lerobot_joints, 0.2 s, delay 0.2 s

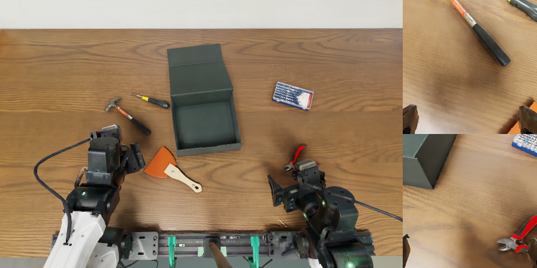R joints 7 1 10 -44 -10 -8, 183 -201 106, 78 26 -57, 32 -95 0, 91. L joints -5 51 22 -20 -6 -17, 255 251 94, 65 6 -76, 21 -97 10, 72. Camera 64 34 789, 33 0 -94, 0 -100 0
{"right_j1.pos": 7.4, "right_j2.pos": 0.8, "right_j3.pos": 10.0, "right_j4.pos": -43.8, "right_j5.pos": -10.1, "right_j6.pos": -7.7, "right_grip.pos": 100, "left_j1.pos": -5.3, "left_j2.pos": 50.7, "left_j3.pos": 21.9, "left_j4.pos": -19.8, "left_j5.pos": -6.0, "left_j6.pos": -16.5, "left_grip.pos": 79}

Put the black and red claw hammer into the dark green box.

{"right_j1.pos": 7.4, "right_j2.pos": 0.8, "right_j3.pos": 10.0, "right_j4.pos": -43.8, "right_j5.pos": -10.1, "right_j6.pos": -7.7, "right_grip.pos": 100, "left_j1.pos": -4.3, "left_j2.pos": 78.9, "left_j3.pos": 45.7, "left_j4.pos": -26.7, "left_j5.pos": -12.3, "left_j6.pos": -32.9, "left_grip.pos": 60}
